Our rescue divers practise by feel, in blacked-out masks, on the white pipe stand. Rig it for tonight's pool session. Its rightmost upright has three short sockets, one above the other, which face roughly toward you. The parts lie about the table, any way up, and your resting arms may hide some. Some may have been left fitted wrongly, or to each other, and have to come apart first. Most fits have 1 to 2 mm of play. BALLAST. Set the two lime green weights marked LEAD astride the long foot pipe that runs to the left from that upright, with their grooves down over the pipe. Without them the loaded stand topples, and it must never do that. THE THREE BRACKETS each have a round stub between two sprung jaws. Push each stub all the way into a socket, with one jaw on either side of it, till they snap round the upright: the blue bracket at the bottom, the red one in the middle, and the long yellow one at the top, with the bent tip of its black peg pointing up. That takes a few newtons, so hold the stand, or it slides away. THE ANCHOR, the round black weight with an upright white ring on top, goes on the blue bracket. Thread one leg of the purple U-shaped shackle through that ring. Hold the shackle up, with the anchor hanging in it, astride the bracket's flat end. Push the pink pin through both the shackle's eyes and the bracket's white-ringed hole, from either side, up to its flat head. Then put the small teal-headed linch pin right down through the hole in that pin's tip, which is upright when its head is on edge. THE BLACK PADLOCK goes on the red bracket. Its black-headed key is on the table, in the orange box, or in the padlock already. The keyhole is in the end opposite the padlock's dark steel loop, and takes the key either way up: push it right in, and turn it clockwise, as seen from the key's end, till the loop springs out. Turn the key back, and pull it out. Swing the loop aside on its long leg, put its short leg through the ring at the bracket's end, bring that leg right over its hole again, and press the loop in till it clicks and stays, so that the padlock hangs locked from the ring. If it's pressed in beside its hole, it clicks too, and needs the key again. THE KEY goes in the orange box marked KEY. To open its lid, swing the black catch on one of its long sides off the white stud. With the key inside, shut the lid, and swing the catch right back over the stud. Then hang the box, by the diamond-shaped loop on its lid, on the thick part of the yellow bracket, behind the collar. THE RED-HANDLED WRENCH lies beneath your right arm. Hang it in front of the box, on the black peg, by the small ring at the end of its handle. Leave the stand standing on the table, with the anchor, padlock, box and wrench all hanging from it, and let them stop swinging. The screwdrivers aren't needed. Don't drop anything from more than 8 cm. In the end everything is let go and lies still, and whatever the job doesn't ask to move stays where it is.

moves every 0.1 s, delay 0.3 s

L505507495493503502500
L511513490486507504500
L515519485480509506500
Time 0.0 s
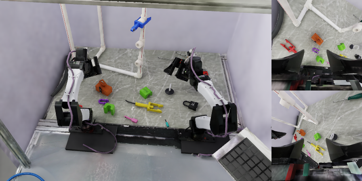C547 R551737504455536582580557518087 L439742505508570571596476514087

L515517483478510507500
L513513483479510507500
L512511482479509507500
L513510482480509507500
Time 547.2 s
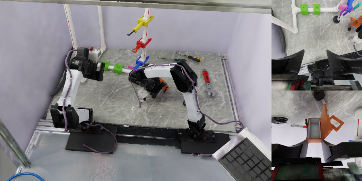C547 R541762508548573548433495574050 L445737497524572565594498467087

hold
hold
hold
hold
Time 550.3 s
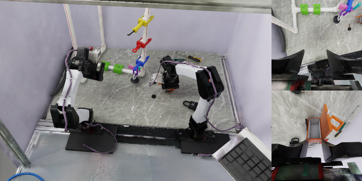C547 R560768510499589545500455589050 L445737497524572565594498467087

R484479528530520526490
R482478527525514523490
R481476526521508519490
R481475525517504516490
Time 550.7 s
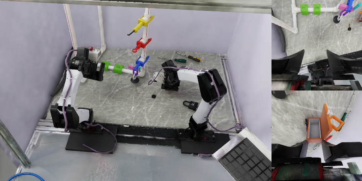C547 R562770511501581559524443578050 L445737497524572565594498467087

R481475523516501514490
R482476522514500513490
R482477521514499512490
R483477520513498511490
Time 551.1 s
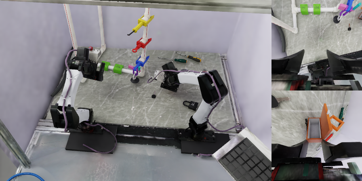C547 R562770512502577564533439572050 L445737497524572565594498467087

R484479518512498510490
R486483515510498508490
R489489512507498506490
R491494509505498504490
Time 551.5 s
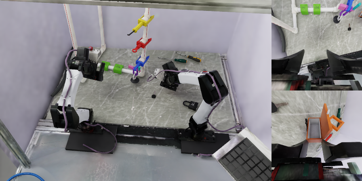C547 R561767514499573569537437568050 L445737497524572565594498467087

R494497506503499503490
R497498503
hold
hold
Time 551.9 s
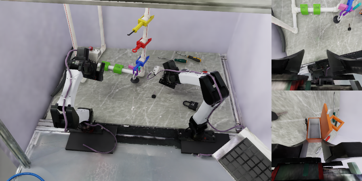C547 R558765517494568573539435565050 L445737497524572565594498467087

R501502499
R501502499
hold
hold
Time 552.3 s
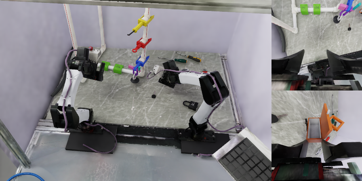C547 R558765517493568573539435564050 L445737497524572565594498467087

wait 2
R502502500503506503490
R503504501507512507490
R504505502511517511490
R506502504514521513490
R507498507516523514490
R507494509518524515490
R508493510519525515490
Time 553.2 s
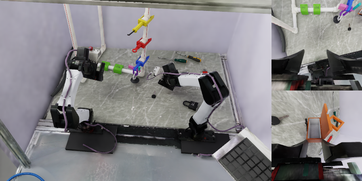C547 R558769515496565576550436558050 L445737497524572565594498467087

R509495509518526515490
R510497509518526514490
R510499508517526514490
R511501507517526514490
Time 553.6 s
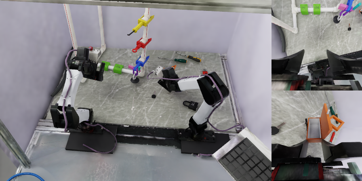C547 R558769516503554584568437538050 L445737497524572565594498467087

R512500506517527514490
R512500505517527514490
R513500504517527514490
R514500503517527514490
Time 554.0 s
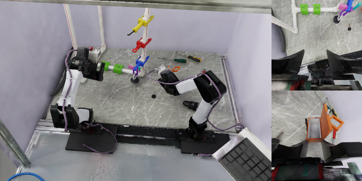C547 R559771516513544589581444515050 L445737497524572565594498467087

R515501502517528514490
R515502501517528514490
R515503500517528513490
R515502500516527513490
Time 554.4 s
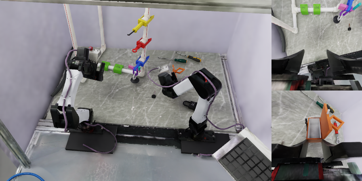C547 R560773517526535590589456491050 L445737497524572565594498467087

R515501500516528513490
R514499501517528513490
R512498502517528513490
R512500501516527511490
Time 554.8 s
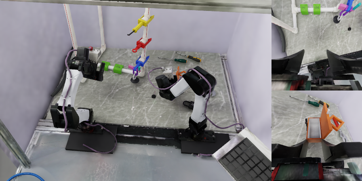C547 R562776517540529587590471468050 L445737497524572565594498467087

R515504498514526509490
R516508496510522504490
R516510494506517500490
R515509494503513496490
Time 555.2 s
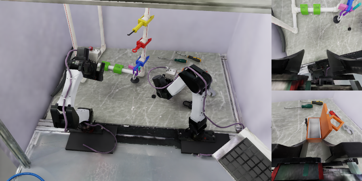C547 R561776519553525581585494447050 L445737497524572565594498467087

R514508494502511494490
R513506496502510494490
R512505496502510493490
R512504496501509492490
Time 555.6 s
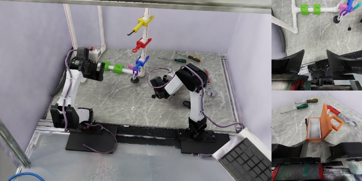C547 R562781518558525577579503439050 L445737497524572565594498467087

R513500496501508491490
R513498495500507491490
R513496495500507490490
R513495495500507490490
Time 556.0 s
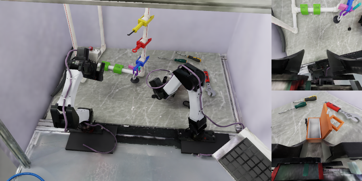C547 R562784518560526576578506437050 L445737497524572565594498467087

R514495495499507489490
R513495495499506489490
R513495496499506490490
R512497495499505491490
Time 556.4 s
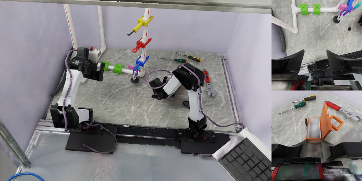C547 R562784518560526575577506436050 L445737497524572565594498467087

R510497496499504493490
R507497497500503495490
R504498498
R502499500
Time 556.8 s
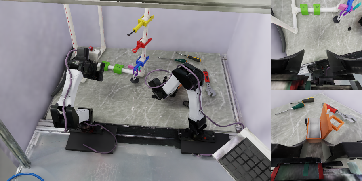C547 R564783517565522573575500434050 L445737497524572565594498467087

hold
hold
hold
hold
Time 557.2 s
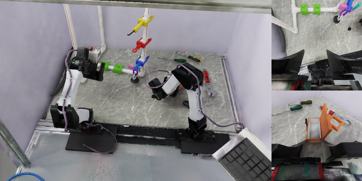C547 R566782517567520572574498432050 L445737497524572565594498467087

hold
R499505501499500503490
R500510501498500504490
R500513501497500505490
R501513500496500504490
R500514499495499503490
R499515500496499503490
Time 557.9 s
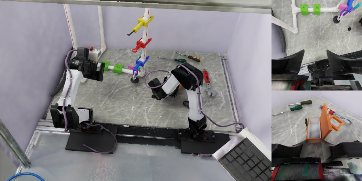C547 R565783517567520572573500432050 L445737497524572565594498467087

R499517500496498503490
R500518500496498503490
R499514500497498504490
R499511500497498504490
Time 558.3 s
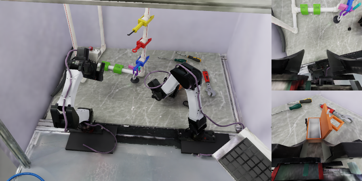C547 R566785517567521571573499431050 L445737497524572565594498467087

R500509499497498504490
R500509499496498503490
R500509499496498503490
R501509499496498503490
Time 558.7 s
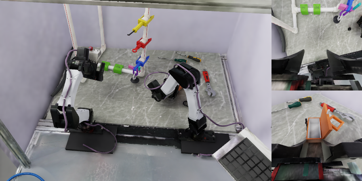C547 R565787517567521571573500431050 L445737497524572565594498467087

R501509498496498503490
R501507498497499502490
R501505497
R501504497
